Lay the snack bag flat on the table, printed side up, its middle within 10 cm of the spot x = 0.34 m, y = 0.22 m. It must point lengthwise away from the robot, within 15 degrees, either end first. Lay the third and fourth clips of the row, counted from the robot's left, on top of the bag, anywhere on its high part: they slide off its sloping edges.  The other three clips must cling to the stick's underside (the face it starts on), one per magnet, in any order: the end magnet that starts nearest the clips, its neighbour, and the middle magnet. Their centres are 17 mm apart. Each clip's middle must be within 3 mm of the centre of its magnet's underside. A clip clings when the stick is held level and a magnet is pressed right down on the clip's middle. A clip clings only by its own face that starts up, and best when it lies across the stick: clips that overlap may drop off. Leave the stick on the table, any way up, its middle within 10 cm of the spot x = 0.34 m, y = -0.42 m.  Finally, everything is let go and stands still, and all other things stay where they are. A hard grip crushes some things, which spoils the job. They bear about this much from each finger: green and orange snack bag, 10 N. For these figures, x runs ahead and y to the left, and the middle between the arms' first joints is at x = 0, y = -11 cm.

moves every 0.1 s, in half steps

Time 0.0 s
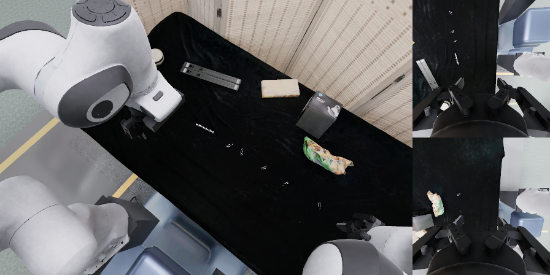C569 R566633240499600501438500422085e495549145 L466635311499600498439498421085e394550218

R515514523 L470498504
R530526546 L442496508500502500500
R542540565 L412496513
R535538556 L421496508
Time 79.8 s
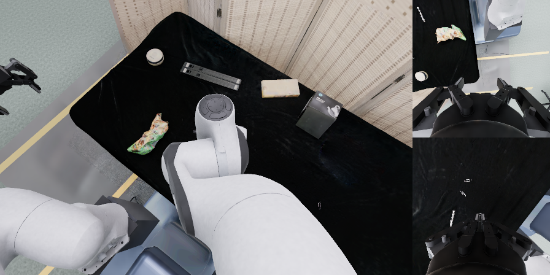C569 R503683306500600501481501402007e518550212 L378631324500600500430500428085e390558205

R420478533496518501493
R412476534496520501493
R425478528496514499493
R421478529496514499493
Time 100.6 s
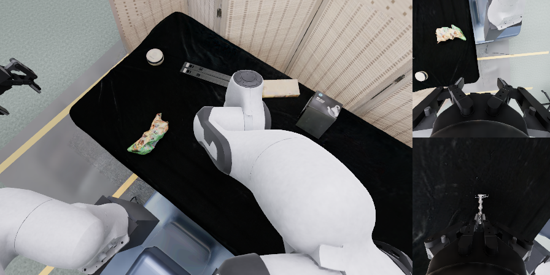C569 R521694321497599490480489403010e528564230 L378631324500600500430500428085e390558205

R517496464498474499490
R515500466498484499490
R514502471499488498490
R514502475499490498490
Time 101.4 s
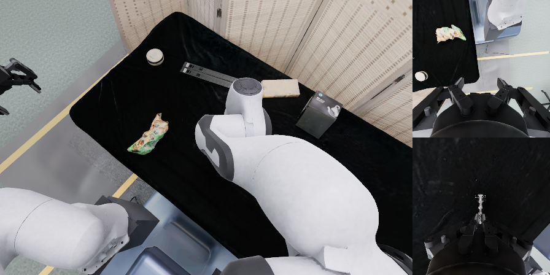C569 R523697316499599488494488401010e528563229 L378631324500600500430500428085e390558205

R509492489
R509492489
R509492489
R507492490
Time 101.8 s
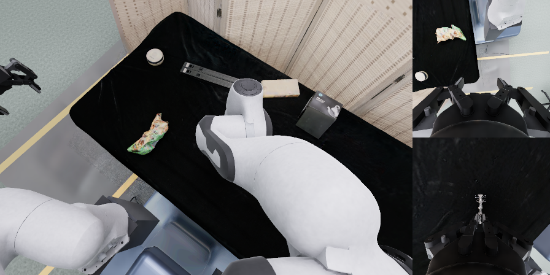C569 R523697316499599488494488401010e529563229 L378631324500600500430500428085e390558205

R506490492
R502492493
R501494496
hold
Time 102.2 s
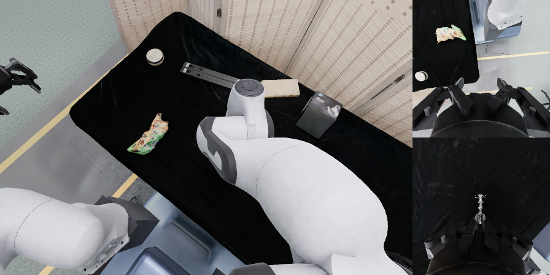C569 R524696315499599488494488401010e529562228 L378631324500600500430500428085e390558205

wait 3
R499502502
R499502504
R499502504
R499502502
hold
hold
R499512504
R498522507
R497528505
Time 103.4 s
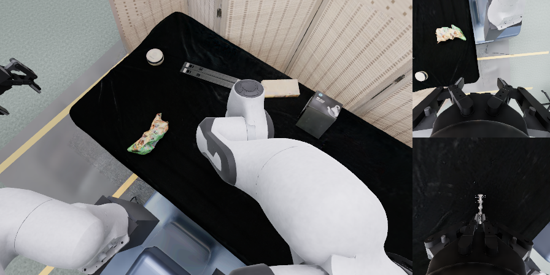C569 R524696314499599488494488401010e529562228 L378631324500600500430500428085e390558205

R499532504
R499530504
R500528506
R502524506
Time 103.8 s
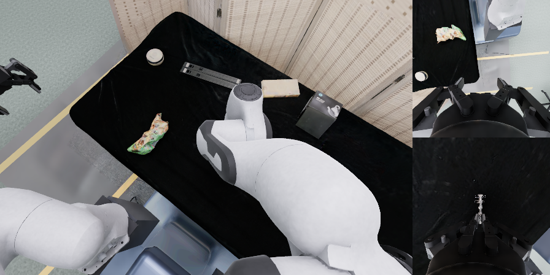C569 R523700314499599488495488401010e529563229 L378631324500600500430500428085e390558205

R502522508
R504518507
R504518505
R506516505
